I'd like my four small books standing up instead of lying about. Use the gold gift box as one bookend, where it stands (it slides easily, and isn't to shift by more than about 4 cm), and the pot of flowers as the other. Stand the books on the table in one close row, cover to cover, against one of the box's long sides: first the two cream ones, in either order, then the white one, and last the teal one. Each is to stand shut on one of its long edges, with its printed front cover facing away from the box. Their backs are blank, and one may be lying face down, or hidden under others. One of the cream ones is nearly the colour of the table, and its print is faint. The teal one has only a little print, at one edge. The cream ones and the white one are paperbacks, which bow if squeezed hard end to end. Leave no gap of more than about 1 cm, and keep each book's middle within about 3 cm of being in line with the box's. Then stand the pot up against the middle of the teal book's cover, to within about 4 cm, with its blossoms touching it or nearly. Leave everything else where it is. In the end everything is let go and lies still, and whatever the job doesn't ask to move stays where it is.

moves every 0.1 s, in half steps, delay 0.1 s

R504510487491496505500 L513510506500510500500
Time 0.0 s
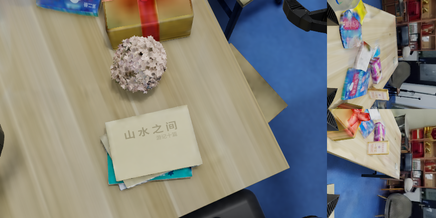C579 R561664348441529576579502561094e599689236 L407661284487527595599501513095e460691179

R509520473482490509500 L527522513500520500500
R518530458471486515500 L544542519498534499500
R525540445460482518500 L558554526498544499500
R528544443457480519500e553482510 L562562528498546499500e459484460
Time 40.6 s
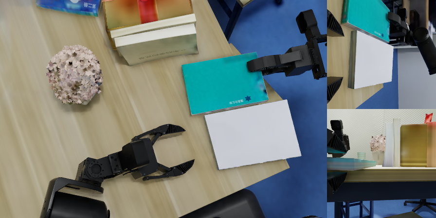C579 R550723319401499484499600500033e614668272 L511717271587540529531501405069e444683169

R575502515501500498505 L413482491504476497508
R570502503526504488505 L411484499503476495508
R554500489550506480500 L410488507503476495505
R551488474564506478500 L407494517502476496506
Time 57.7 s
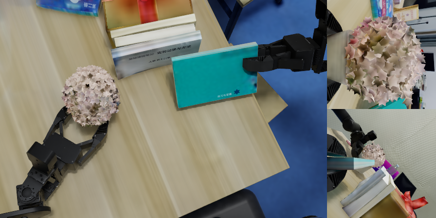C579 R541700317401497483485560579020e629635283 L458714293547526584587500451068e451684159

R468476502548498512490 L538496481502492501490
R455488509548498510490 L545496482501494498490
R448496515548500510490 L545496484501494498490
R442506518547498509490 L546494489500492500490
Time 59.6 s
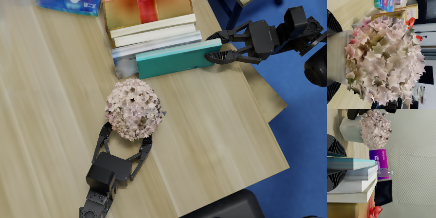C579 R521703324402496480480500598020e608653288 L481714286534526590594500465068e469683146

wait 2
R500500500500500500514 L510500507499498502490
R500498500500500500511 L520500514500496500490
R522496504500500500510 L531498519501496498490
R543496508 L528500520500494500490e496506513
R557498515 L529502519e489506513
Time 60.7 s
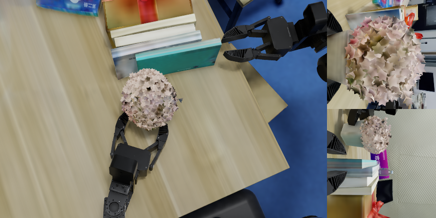C579 R531703326402496480480500598024e612653286 L489714292527526593596501472068e471685150

R500498500500500500486 L529502519499496497490e482506518
R474498494502500501491 L527502518500496500490
R450498489 L532502516500496500490
R435498484 L530504517498496499490
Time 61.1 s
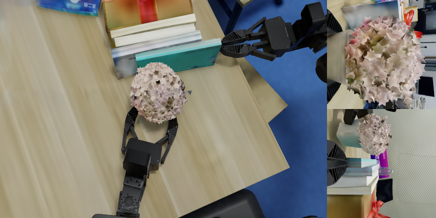C579 R528703326402496481481500598005e611653286 L494714296523525594597500476068e471686153

R435498484 L529502519498496499490e493508523
R461496488 L516502512e483506516
R487498494 L509502504
L502504501
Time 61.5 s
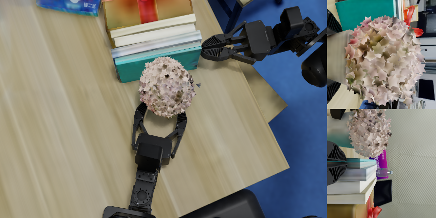C579 R518702324402495481481500598003e607653288 L498714298521526594598500478068e472688156

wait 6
R522496504 L499504506
R545492509 L497508512
R559490516 L497508516
R557490515 L497506516e476504522
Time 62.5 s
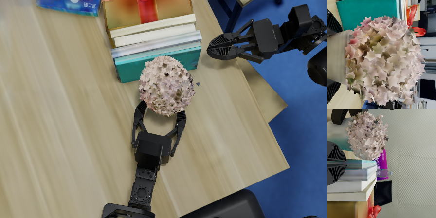C579 R524702325402495480480499598003e610652287 L498716300521527594598500478068e471688157

R556492514 L497506514e471502519
R557492515 L498506513
R535496510 L501504507
R513498506
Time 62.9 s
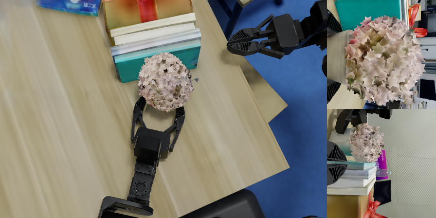C579 R535700327402495480480499598003e614651286 L497717302521526594598500478068e468689160

hold
hold
R502500501498500499523 L500500500500500500514
R502500501498500499523 L500500500500500500506
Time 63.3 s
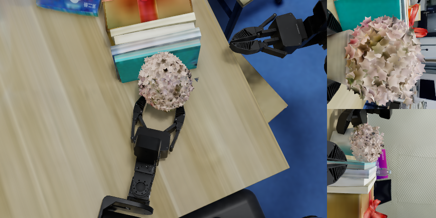C579 R536700327402495480480500598005e615651286 L497717302521526594598500478069e468689161

R502498501500500500518
R500498500500500500507
hold
hold
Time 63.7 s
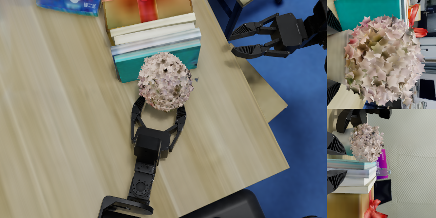C579 R536700327402495480480500598025e615651286 L498717302521526594598500478075e468689161

hold
hold
R500502500500500500524 L500500500500500500515
R500502500500500500524 L500500500500500500515
R500500500500500500518 L500500500500500500513
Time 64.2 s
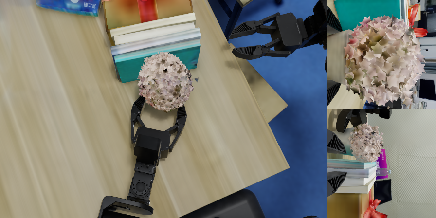C579 R536700327402495480480500598036e615651286 L498717302521526594598500478080e468689161

R498500499500500500507 L500500500500500500506
hold
hold
hold
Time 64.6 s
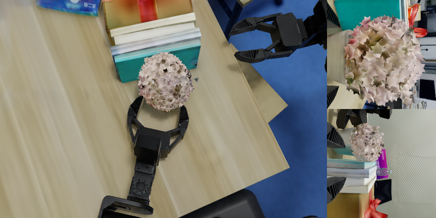C579 R536700327402496481481500598048e615651286 L498717302521526594598500478090e467689160

hold
R500500500500500500523 L494494472
R500500500500500500523 L488486447
R500500500500500500540 L484480428
R500500500500500500531 L484472423
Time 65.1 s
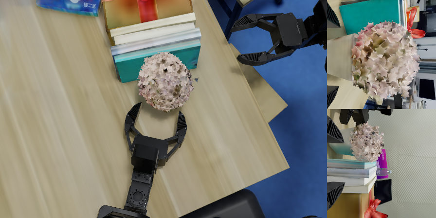C579 R536700327402496481481500598069e615651286 L496715296521526594598500478090e466686155

R500500500500500500521 L486472433
R500500500500500500509 L491472446
L494484471
L499494488
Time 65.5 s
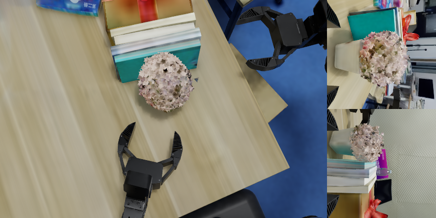C579 R536700327402496481481500598095e615651286 L493710284521526594598500478090e462680144

hold
hold
hold
hold
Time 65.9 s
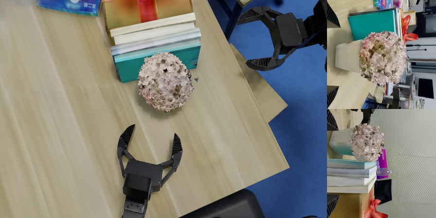C579 R536700327402496481481500598095e615651286 L493709284521526594598500478090e462679143

hold
hold
hold
hold
